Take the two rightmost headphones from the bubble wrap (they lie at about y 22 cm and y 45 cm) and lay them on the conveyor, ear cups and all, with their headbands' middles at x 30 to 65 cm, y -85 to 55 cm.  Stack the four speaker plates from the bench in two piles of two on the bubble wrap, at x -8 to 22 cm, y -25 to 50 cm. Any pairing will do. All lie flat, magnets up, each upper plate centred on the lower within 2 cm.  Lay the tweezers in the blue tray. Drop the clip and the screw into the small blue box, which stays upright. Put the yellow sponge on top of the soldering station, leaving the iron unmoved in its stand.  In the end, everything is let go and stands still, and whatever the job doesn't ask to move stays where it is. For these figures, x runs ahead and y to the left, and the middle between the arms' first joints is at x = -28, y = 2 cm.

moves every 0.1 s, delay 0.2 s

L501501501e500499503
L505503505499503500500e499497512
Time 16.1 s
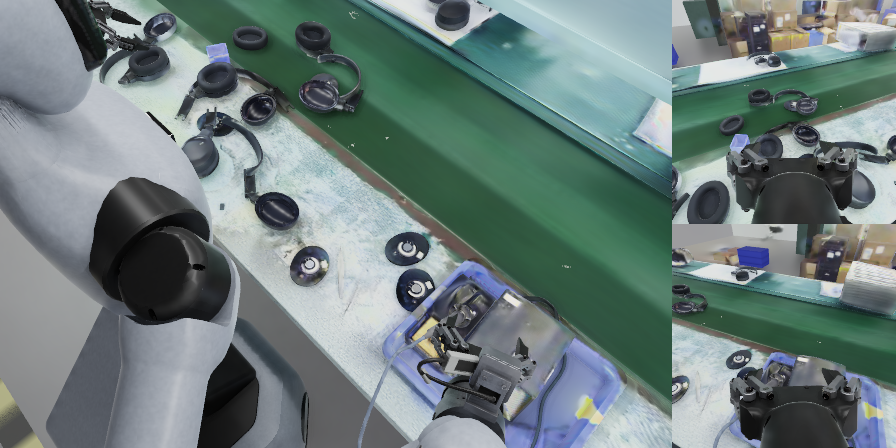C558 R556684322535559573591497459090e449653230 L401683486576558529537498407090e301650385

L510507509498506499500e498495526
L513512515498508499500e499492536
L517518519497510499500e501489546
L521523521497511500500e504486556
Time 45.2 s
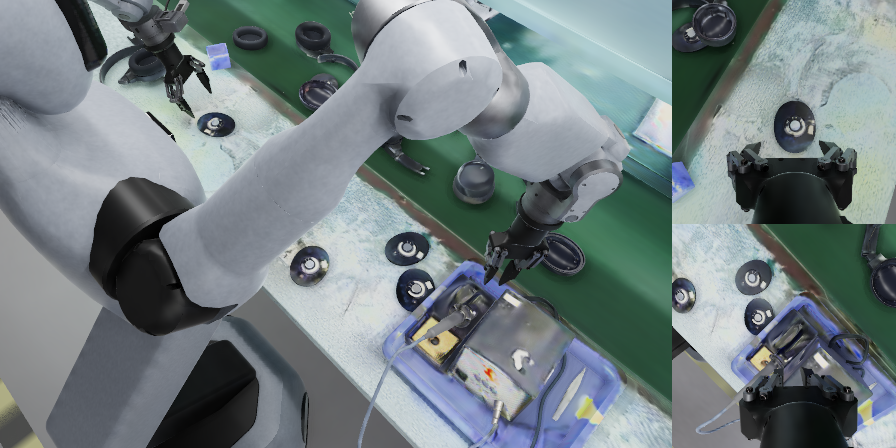C558 R564704351486598486599515505026e516569332 L421734483532594489467500406089e349593459

R446520509492470492500e479489513 L498501498
R454529484493474494500e496496497
R463533471495478495500
R478535463496481495500
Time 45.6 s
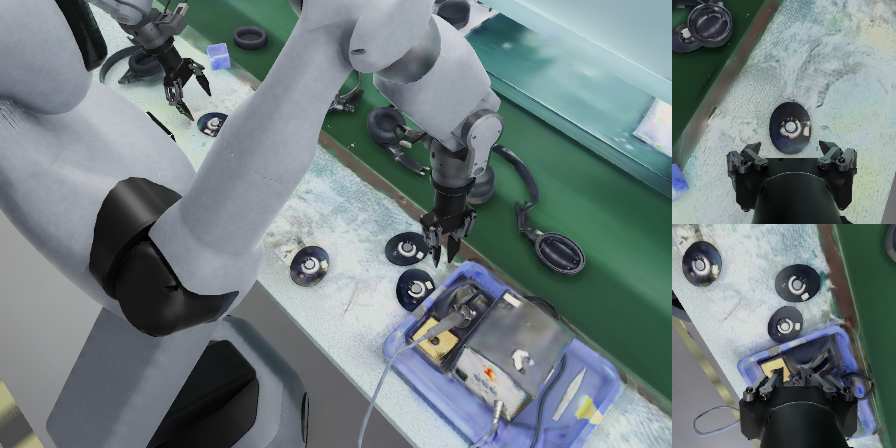C558 R545709359506596473591506542026e505564343 L420734482532594489467500406089e348593459

R487536464496481496500e519515501
R495529471497486497500e522517498
R496523479498491498500
R500511489499495499500
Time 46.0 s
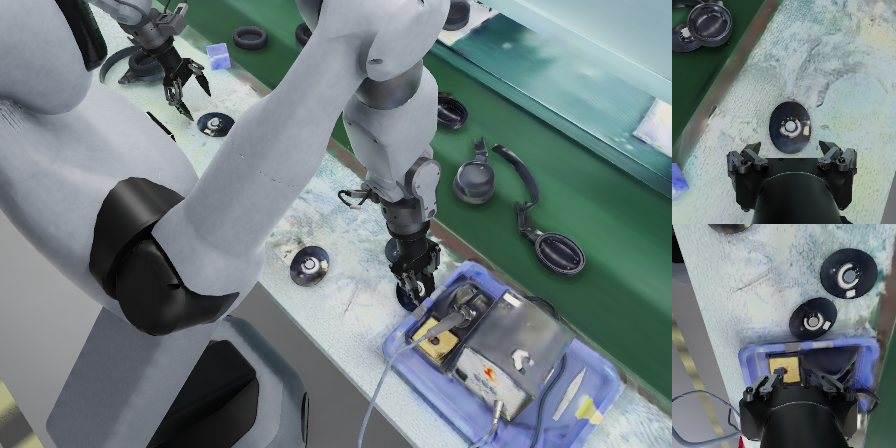C558 R539723347523593473575501566026e509566343 L420734482532594489467500406089e348593459

R498504494
hold
hold
hold
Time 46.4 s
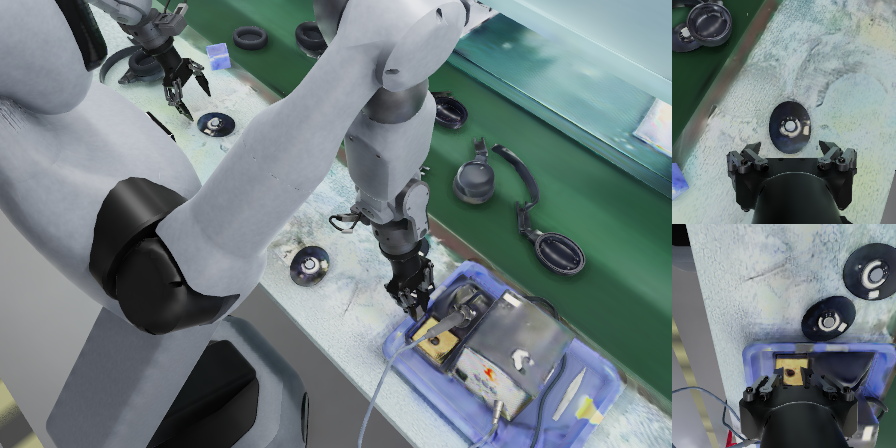C558 R539727344526593473571501571026e512570344 L420734482532594489467500406089e348593459

R503507497500501500533 L505503498
R505514495500501500533 L510507496
R506518494500500500523 L514510493
R506517494500500500507 L516512491500501499500
R505515495 L513514492
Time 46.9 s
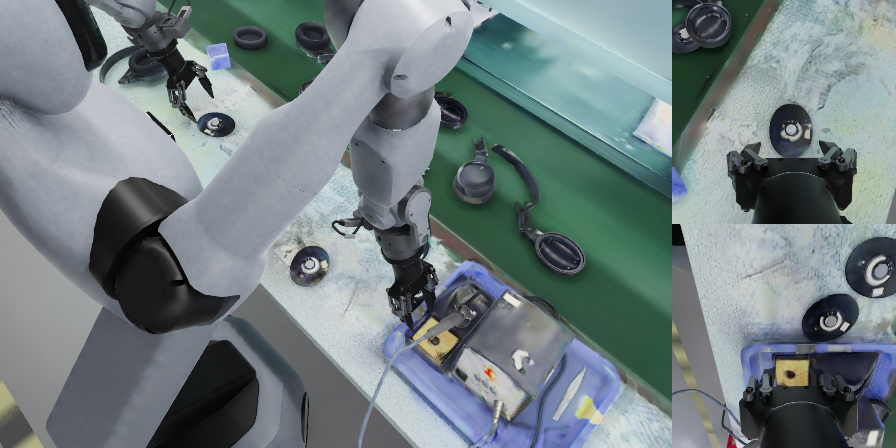C558 R540730342525593473571501570055e515572344 L423736481531594489467500406089e349595461

R504513496 L508515494
R503510498 L504514498
R503508498 L501513502
R503507498 L500510502
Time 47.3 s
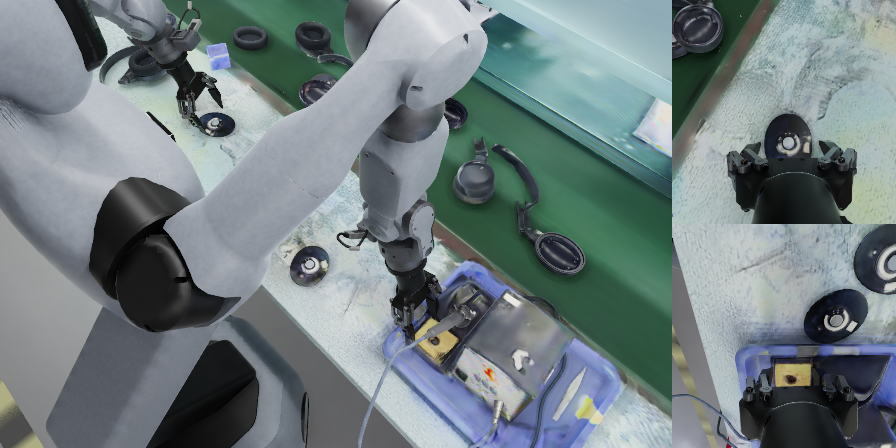C558 R542736340525593473571501570059e519577346 L427741478532594489466501406089e351599464

R503507498 L500506501
R501505499 L500502502
R500502499 L500501502
L500500502
